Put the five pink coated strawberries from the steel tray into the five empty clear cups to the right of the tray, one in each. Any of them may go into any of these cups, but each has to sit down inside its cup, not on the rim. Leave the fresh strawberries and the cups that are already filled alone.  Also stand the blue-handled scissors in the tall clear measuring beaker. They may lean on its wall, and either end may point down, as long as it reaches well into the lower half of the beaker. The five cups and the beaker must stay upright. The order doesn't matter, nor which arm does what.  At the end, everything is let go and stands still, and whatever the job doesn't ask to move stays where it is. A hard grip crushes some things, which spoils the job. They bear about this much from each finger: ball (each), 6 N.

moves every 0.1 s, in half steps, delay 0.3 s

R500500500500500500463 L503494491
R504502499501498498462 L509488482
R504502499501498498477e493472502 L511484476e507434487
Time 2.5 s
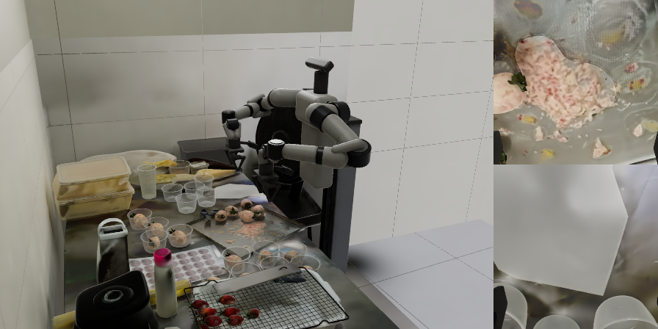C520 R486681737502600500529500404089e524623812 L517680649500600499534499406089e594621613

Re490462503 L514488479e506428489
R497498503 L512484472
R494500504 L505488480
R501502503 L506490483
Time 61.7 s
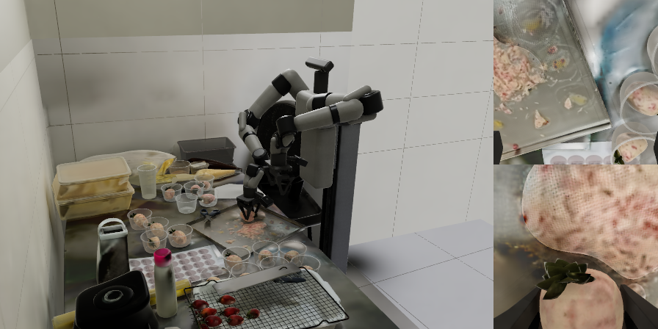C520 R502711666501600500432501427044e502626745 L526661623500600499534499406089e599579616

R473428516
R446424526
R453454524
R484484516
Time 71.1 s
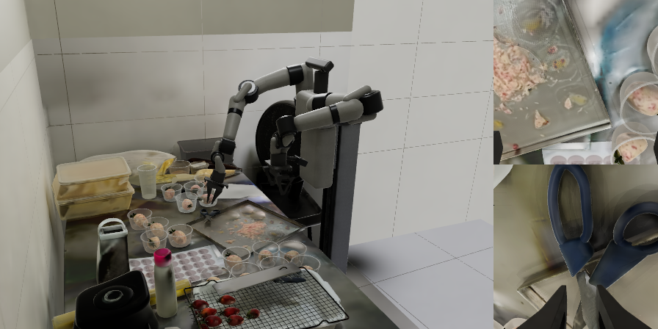C520 R459701684468593484593534510017e502592739 L526661623500600499534499406089e599579616

R502496494
R503498492
R503498492
R505498493
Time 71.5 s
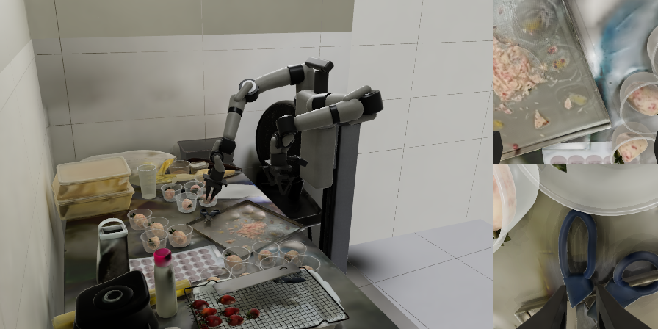C520 R457700688467594490593534515017e503591739 L526661623500600499534499406089e599579616

R502498494
R502498494
R503498497
hold
hold
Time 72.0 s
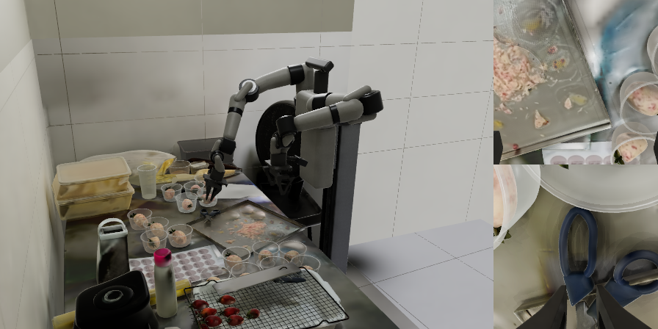C520 R458700687467594489592535517017e503591738 L526661623500600499534499406089e599579616

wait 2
R499512502
R497524503
R495530502
R499536504501498498500
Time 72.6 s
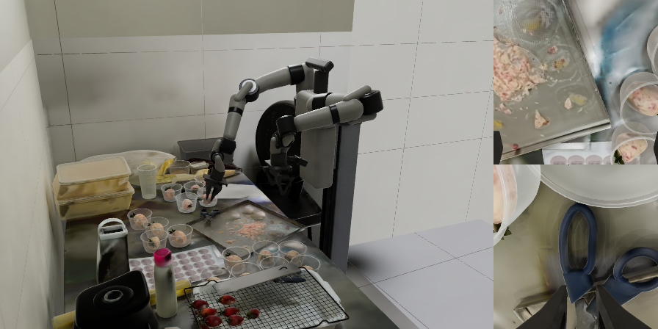C520 R458700687467594489592535517017e503592738 L526661623500600499534499406089e599579616

R500522500
R501522498
R498526495
R497532497
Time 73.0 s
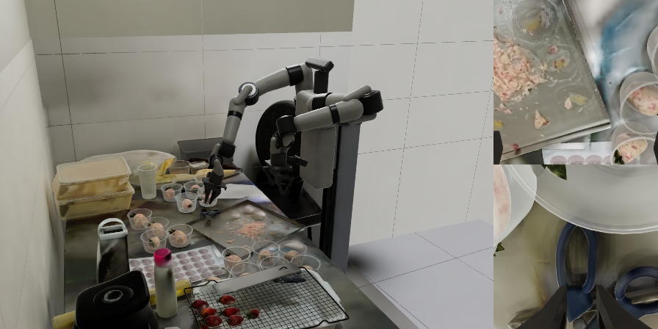C520 R457705688467594490592534518017e502596737 L526661623500600499534499406089e599579616

R499532497
R495530496
R497526497e506518483
R499522497e506514483
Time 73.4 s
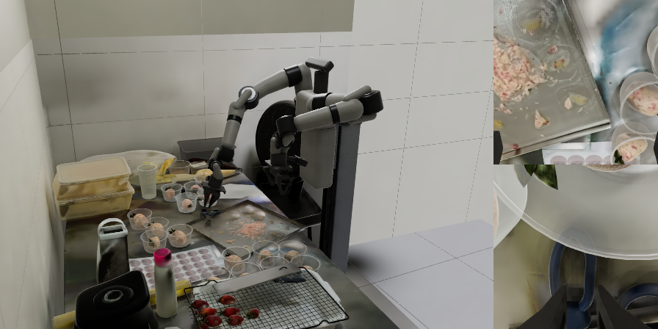C520 R455711687467594490592535518017e503600735 L526661623500600499534499406089e599579616

R500512494
R500510494
R502506494498502499492
R503504497498502499492
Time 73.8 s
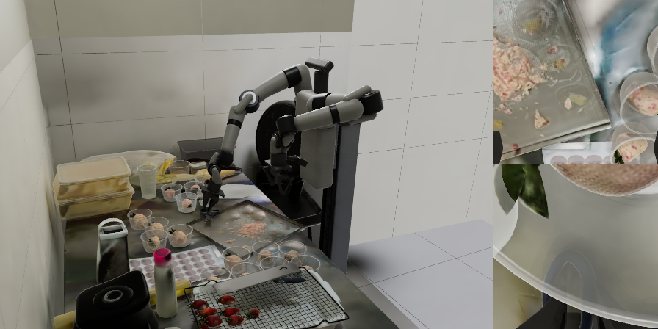C520 R454714688466594490592535519017e503603733 L526661623500600499534499406089e599579616

R501502496498500499489
R501502496498500499491
R501502496498502499493
R503502497498502499495
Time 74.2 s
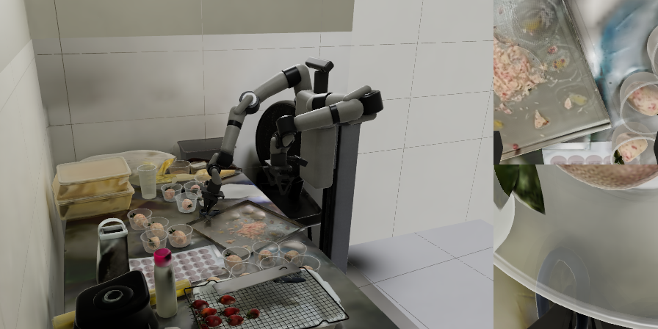C520 R454714688467594490592535519008e503603733 L526661623500600499534499406089e599579616

R503502499500500500495
R502494501
R501484498
R500466500
R497450501
R490422505
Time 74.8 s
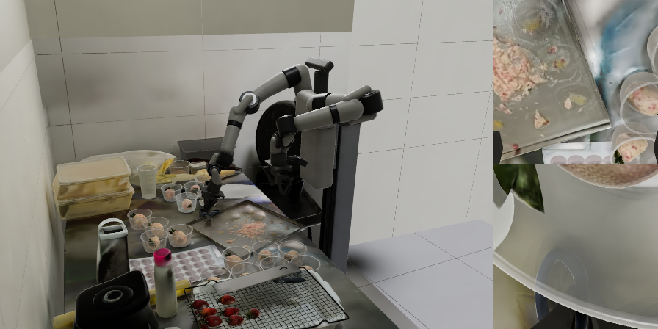C520 R455714687467594490592534519007e503602733 L526661623500600499534499406089e599579616

R489404507
R472412513
R458432523
R469464521
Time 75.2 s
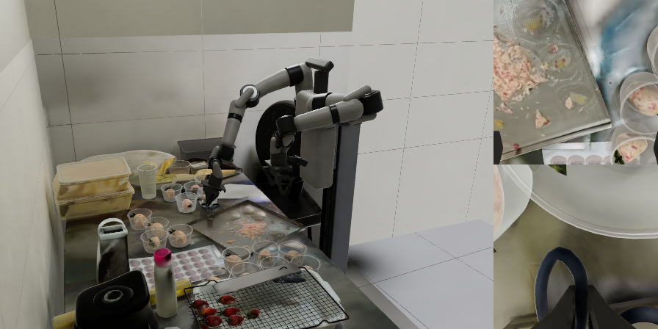C520 R455699687467594490592534520007e504593735 L526661623500600499534499406089e599579616

R483486511
R492494504
R492494504
R495494502
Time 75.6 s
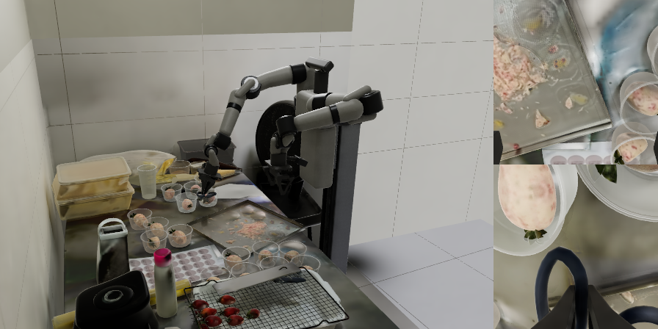C520 R452694689468594490592534519007e504587737 L526661623500600499534499406089e599579616

R495494502
R494494504
R495496502
R497498503
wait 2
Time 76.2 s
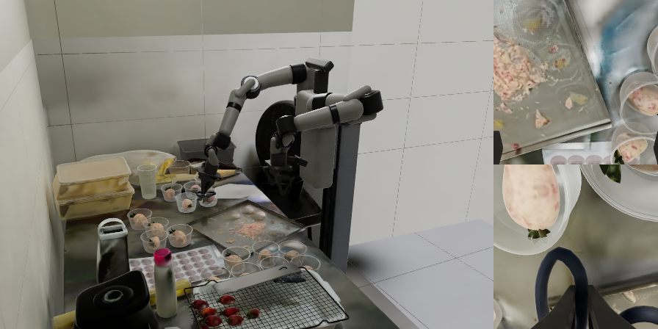C520 R451694689467594490592534519007e504587737 L526661623500600499534499406089e599579616

hold
hold
hold
R501500498498502499493e500500500
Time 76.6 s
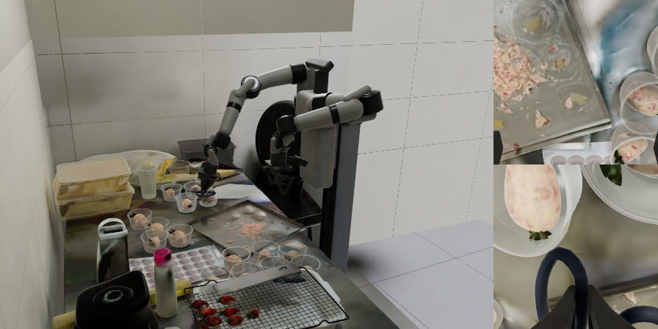C520 R451693689467594490592534519007e504587737 L526661623500600499534499406089e599579616

R503502499497504497493e499502502
R503502497495508496493e499502502
R506504494492512493493e497504503
R510504489489516490493e496506505
R513504488488520487493e495506507
R515508488486522486493e495508507
R515508486483526483493e495508507
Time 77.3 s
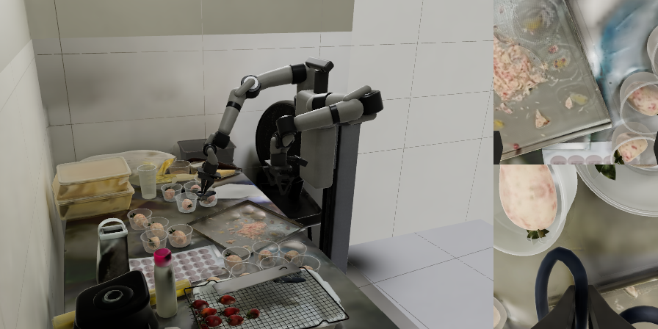C520 R452693688470595488594531511007e504587738 L526661623500600499534499406089e599579616

R512506485481528483493e495508509
R512502479479532482493e494508511
R512500477479534480493e493510513
R513498475478536477493e493510513
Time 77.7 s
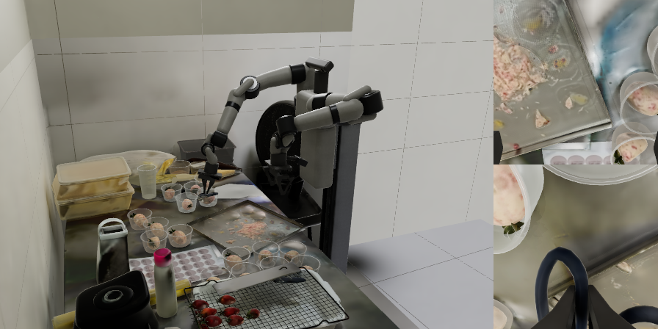C520 R455694685479596481598520492007e503588739 L526661623500600499534499406089e599579616

R509496474476538477493e493510513
R506494472474540476493e493512514
R502488469473542474493e492512516
R499484468472544471493e492512516
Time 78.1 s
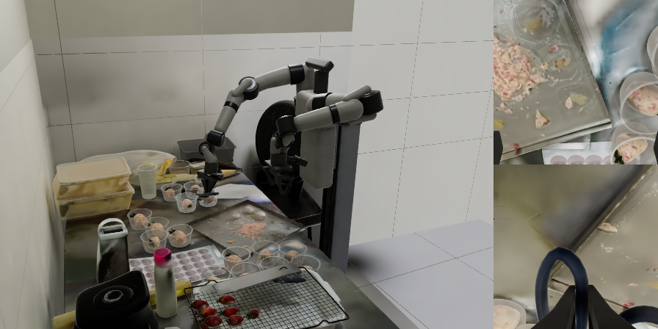C520 R458692679489594467593498463007e502590742 L526661623500600499534499406089e599579616

R494480470472546471493e494512517
R487476470470548470493e494512517
R482470468469548468493e494512517
R473466469469550468493e494514517
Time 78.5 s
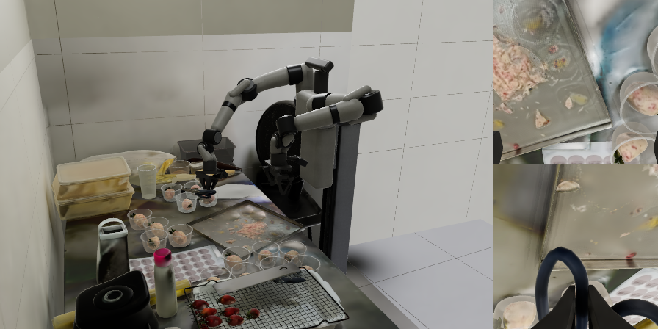C520 R458688672495588452577473442007e501591744 L526661623500600499534499406089e599579616

R466464475470550466493e493514519
R460462480468550465493e493514519
R454458486466550465493e495514520
R448458492466548465493e495514521
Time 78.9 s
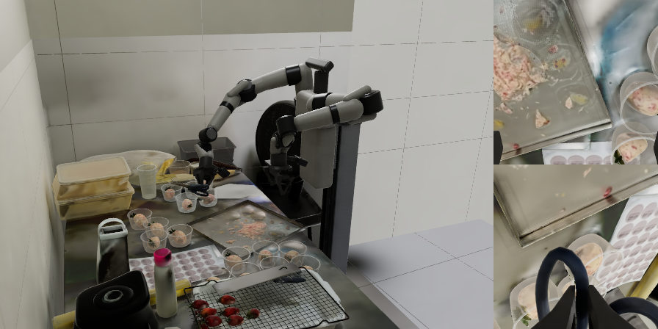C520 R453680665494575434545443431007e500593748 L526661623500600499534499406089e599579616

R439454498466548463493e495516521
R434454506466548463493e495514521
R433456517465548462493e496512522
R428458523465548462493e497514520
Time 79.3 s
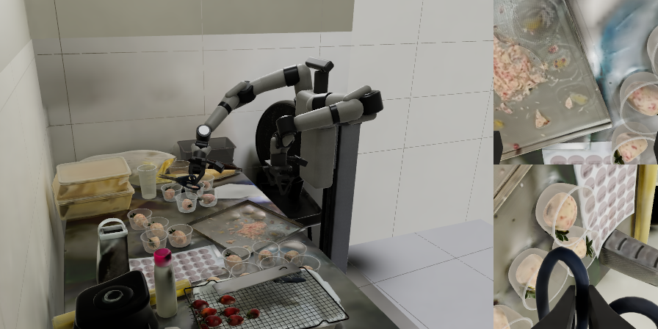C520 R441667662484556419499418443007e498596752 L526661623500600499534499406089e599579616

R424458530464546464493e497514520
R421458538463544466493e497514520
R422464547464542464493e497514520
R423466556464542464493e499514521
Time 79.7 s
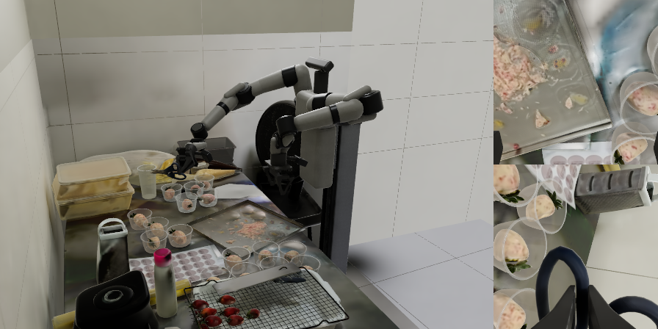C520 R428657665470541414467411470007e498598756 L526661623500600499534499406089e599579616

R423468562463540466493e499512521
R426472565463538468493e500514519
R430476571462536470493e500514519
R435482575461534472493e500512519
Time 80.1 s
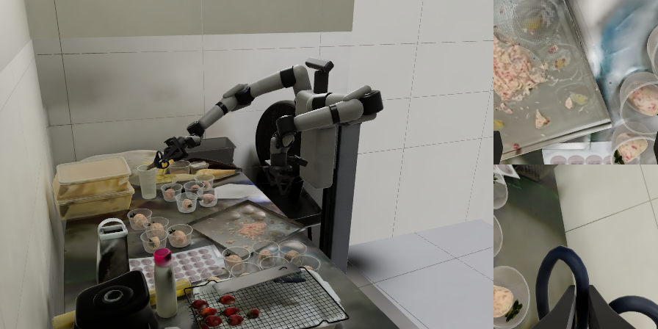C520 R411648676452526416442419508007e497600760 L526661623500600499534499406089e599579616

R437484577463534472493e500512517
R442486579464532475493e500510517
R447488577464528477493e500510517
R452492576466526477493e501510515
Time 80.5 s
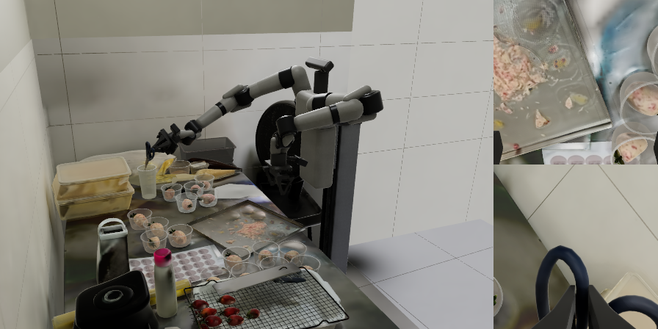C520 R397642691435515426435438545007e497602763 L526661623500600499534499406089e599579616

R458496576467526480493e501508515
R463496574468524482493e501508515
R467498571470522483493e502508513
R470500566474518484493e500508513
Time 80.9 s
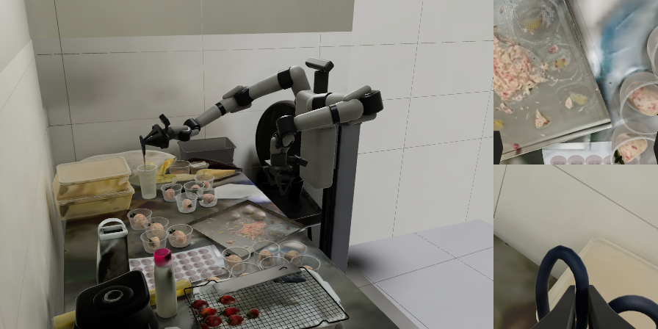C520 R385638708421507439441465572007e497604767 L526661623500600499534499406089e599579616

R475502559475516487493e500508511
R479502552478514490493e501508509
R484506545480512491493e502506507
R489504538484510492493e500506506
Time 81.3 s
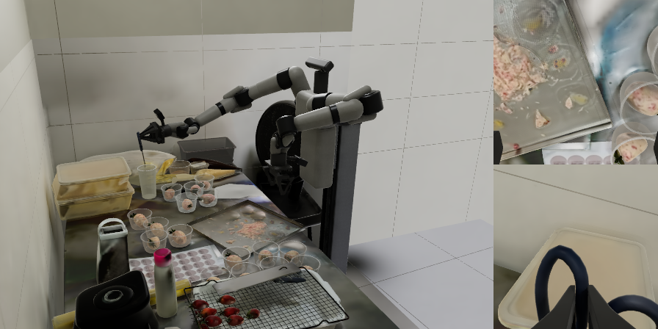C520 R380637720415505448448483584007e498604769 L526661623500600499534499406089e599579616

R491504531487508495493e500504506
R493502521489506496493e501504504
R497504509492502497493e499504502
R499502504e500502500
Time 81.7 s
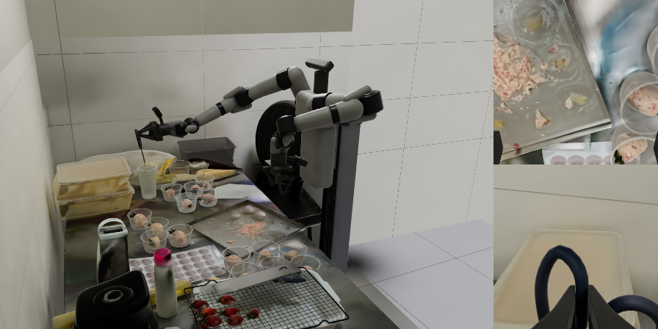C520 R377637729411504456455495589007e498605770 L526661623500600499534499406089e599579616

hold
R501504498
R501504496
R501504496
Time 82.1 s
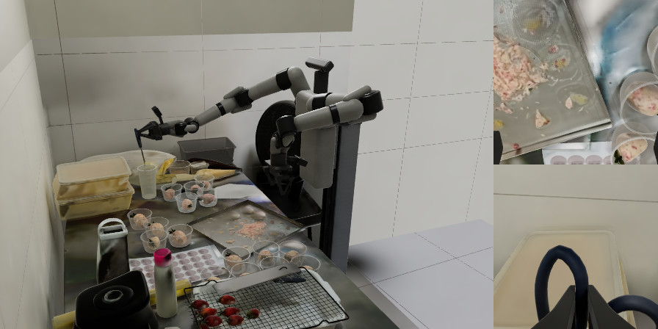C520 R376637730410503456456497590007e498605770 L526661623500600499534499406089e599579616

R501502496
hold
hold
hold
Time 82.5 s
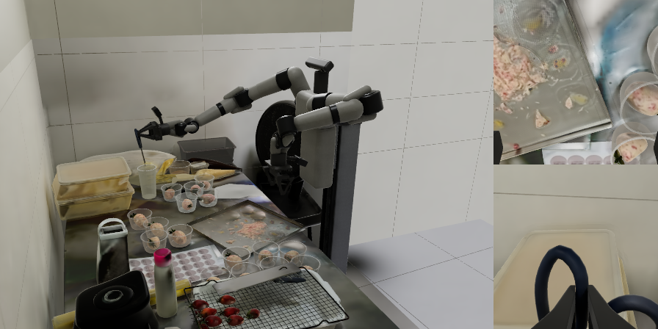C520 R377638730410504456456497590007e498605771 L526661623500600499534499406089e599579616

R503510499
R506524500
R508534503501502498493
R508536503
R507532498
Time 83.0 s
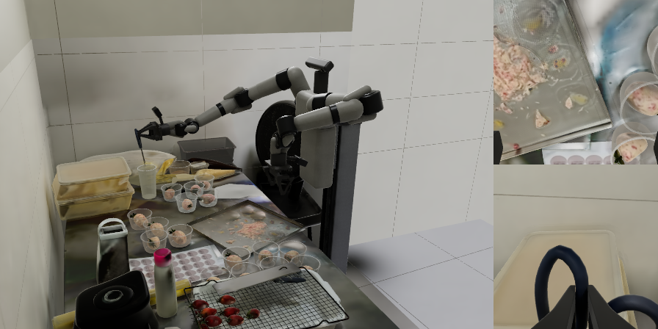C520 R377639731410503456456498590007e498606771 L526661623500600499534499406089e599579616

R507532498
R508536496503502497493
R505524498
R505520498
